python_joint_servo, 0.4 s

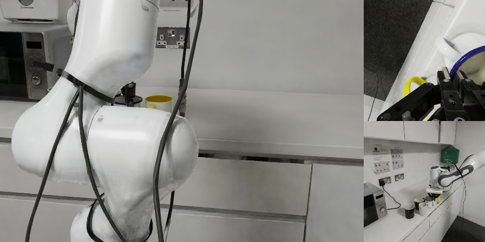R joints -5 25 23 -98 -18 122 88, 651 141 80, 5 -10 -99, 89 46 0, 9. Camera -537 -186 435, 94 14 -31, 15 -99 0
arm.servo_j([-0.096, 0.431, 0.396, -1.713, -0.321, 2.125, 1.539])
arm.gripper.move(0.009)

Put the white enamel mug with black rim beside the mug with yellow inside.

arm.servo_j([-0.094, 0.386, 0.401, -1.692, -0.329, 2.065, 1.529])
arm.gripper.move(0.000)
